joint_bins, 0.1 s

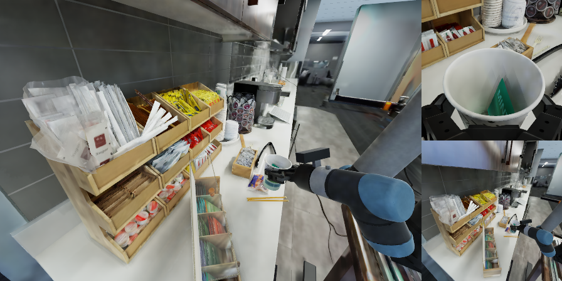R joints -171 -70 149 -221 -133 28, 424 35 159, 68 -58 -45, -65 -76 0, 79. Camera 418 536 504, 42 -77 -47, -87 -49 2

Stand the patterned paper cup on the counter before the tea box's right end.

142 131 122 146 117 147 237
